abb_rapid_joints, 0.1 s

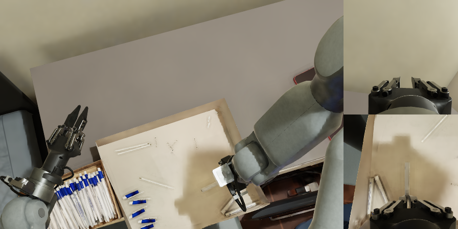R joints 47 60 -141 124 61 -19 7, 237 -207 65, 0 9 -100, 99 16 2, 8. L joints 71 -67 -24 -97 -41 12 30, 500 97 224, 76 -65 -4, -55 -67 50, 27. Camera 152 -24 1248, 25 -8 -96, -32 -95 0
T_ROB_R: MoveAbsJ [46.7,60.0,-141.5,124.5,60.7,-18.9,6.8], vmax, fine, tool0;
T_ROB_R: g_MoveTo 7.9;
T_ROB_L: MoveAbsJ [71.3,-67.5,-24.3,-97.4,-41.5,11.7,30.2], vmax, fine, tool0;
T_ROB_L: g_MoveTo 26.7;

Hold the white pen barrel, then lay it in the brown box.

T_ROB_R: MoveAbsJ [55.0,54.6,-142.1,126.0,62.3,-13.9,3.2], vmax, fine, tool0;
T_ROB_R: g_MoveTo 0.0;
T_ROB_L: g_MoveTo 25.8;
